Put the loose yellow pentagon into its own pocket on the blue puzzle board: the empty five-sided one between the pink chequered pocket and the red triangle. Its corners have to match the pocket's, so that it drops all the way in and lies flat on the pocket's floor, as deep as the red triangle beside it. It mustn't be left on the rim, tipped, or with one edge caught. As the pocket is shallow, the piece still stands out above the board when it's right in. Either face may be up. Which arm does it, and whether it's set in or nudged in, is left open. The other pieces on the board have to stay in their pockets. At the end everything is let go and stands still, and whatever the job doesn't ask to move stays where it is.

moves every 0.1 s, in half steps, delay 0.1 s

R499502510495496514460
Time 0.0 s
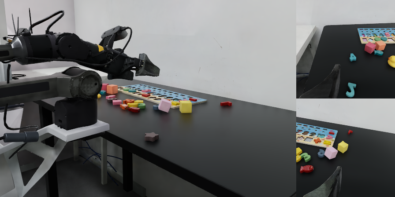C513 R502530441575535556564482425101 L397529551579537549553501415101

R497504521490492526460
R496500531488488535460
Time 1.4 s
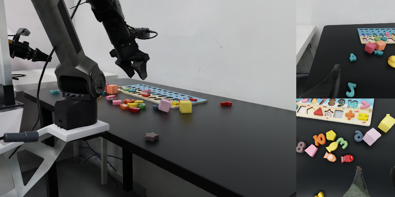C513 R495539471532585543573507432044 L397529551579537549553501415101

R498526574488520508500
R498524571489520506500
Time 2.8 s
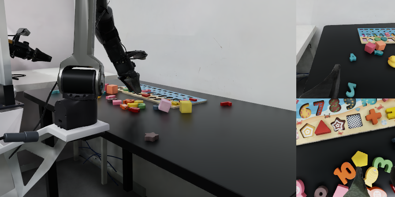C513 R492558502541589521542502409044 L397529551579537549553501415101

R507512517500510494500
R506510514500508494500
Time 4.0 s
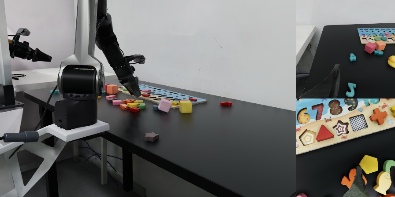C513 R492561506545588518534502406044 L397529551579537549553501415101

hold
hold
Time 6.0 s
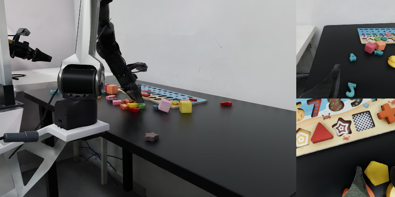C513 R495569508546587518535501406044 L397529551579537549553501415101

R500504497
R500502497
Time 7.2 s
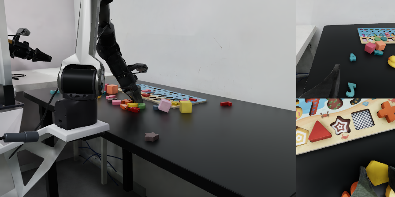C513 R494570507545587518536501407033 L397529551579537549553501415101

R500498503500500500506
hold
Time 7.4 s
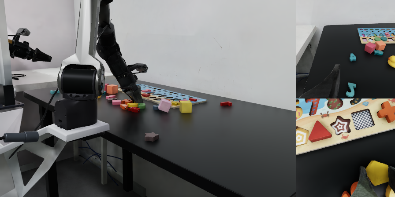C513 R494570507545587518536501407033 L397529551579537549553501415101

hold
hold
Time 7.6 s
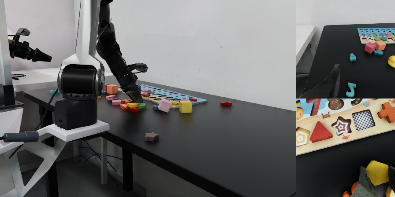C513 R494569508545587518536501407033 L397529551579537549553501415101

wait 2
R501478501500492503500
R500456506500486506500
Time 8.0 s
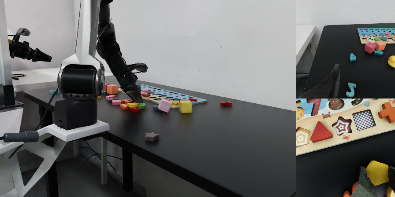C513 R494569508545587518536501407033 L397529551579537549553501415101

R501450514499474510500
R500450521498466511500
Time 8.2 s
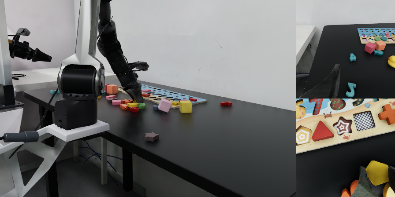C513 R495567508542589519540500408033 L397529551579537549553501415101

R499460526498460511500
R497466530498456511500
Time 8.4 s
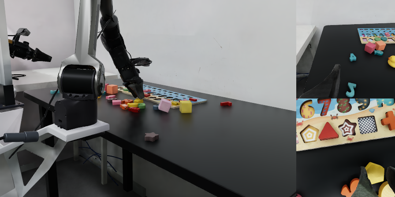C513 R495564509538590520548499412031 L397529551579537549553501415101

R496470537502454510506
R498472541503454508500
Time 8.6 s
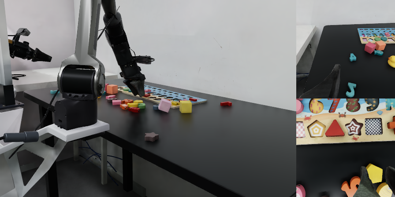C513 R495562510532592522558499419029 L397529551579537549553501415101

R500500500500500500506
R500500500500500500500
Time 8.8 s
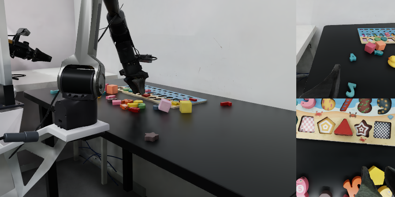C513 R495561512527593524566500425026 L397529551579537549553501415101

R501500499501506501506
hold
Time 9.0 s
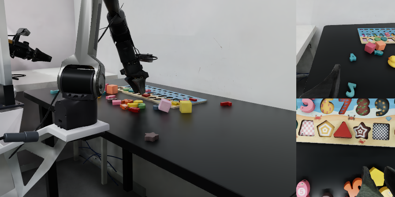C513 R495561513528593524564501423024 L397529551579537549553501415101

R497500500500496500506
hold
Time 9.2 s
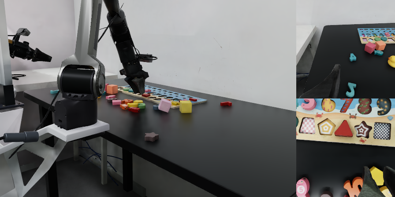C513 R495561513528593524565500424022 L397529551579537549553501415101

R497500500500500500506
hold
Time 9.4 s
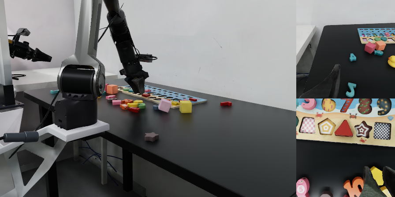C513 R495561513527593524566500424020 L397529551579537549553501415101

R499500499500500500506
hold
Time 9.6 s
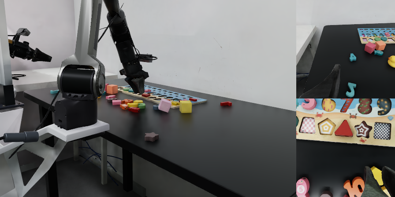C513 R495561513527593524566500424017 L397529551579537549553501415101

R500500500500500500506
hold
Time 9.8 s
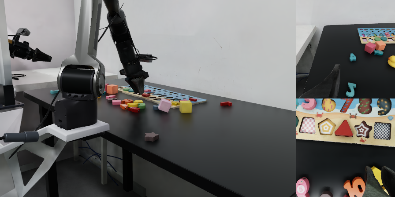C513 R495561513527593524566500424015 L397529551579537549553501415101

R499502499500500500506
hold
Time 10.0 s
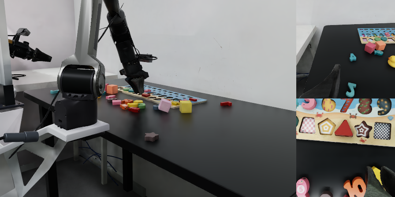C513 R495561513527593524566500424013 L397529551579537549553501415101

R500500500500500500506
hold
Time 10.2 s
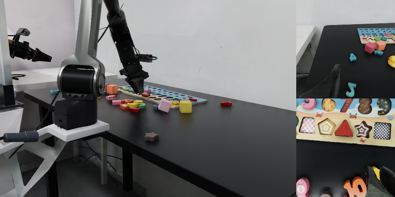C513 R495561513527593524566500424011 L397529551579537549553501415101

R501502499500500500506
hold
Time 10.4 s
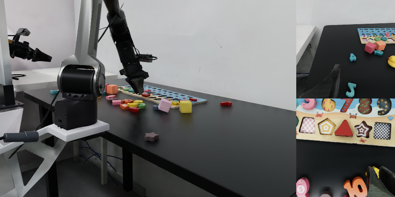C513 R495561513527593524566500424009 L397529551579537549553501415101

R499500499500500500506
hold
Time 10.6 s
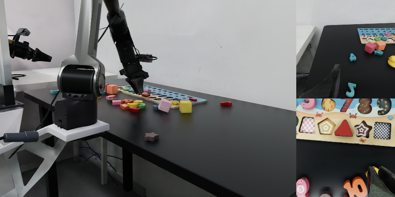C513 R495561512527593524566500424006 L397529551579537549553501415101

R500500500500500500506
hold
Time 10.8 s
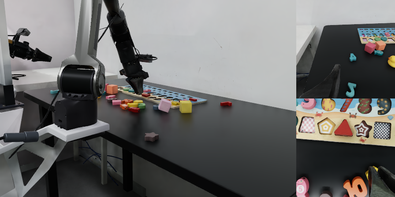C513 R495561512527593524566500424004 L397529551579537549553501415101

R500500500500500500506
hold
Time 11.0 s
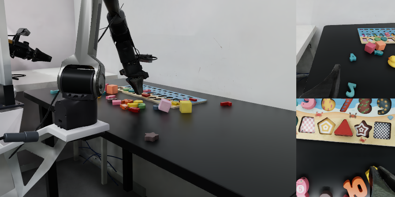C513 R495561512527593524566500424002 L397529551579537549553501415101

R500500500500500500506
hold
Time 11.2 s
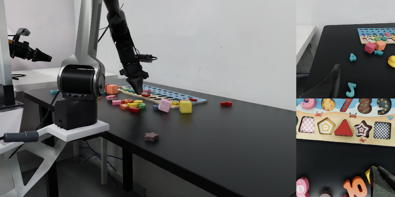C513 R495561512527593524566500424000 L397529551579537549553501415101

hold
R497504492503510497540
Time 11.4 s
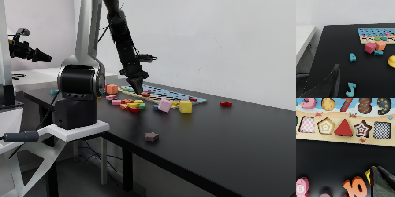C513 R495561512527593524566500424000 L397529551579537549553501415101

R492506485504518496540
R492506482505522494528
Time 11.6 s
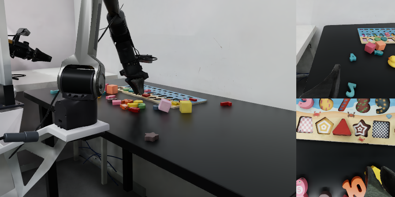C513 R495562511529593523563499422023 L397529551579537549553501415101

R494498492505516494509
R496498496507514495500
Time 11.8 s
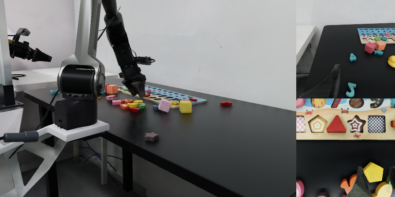C513 R494563509531593521558499419040 L397529551579537549553501415101

R497500497507514495500
R497504495507516495500
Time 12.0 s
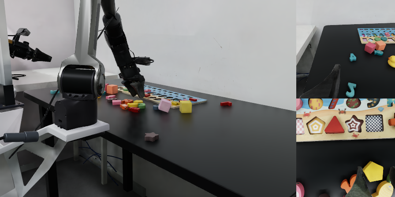C513 R494564509533592521555499417041 L397529551579537549553501415101

R495506493507518493500
R497506495505514494500
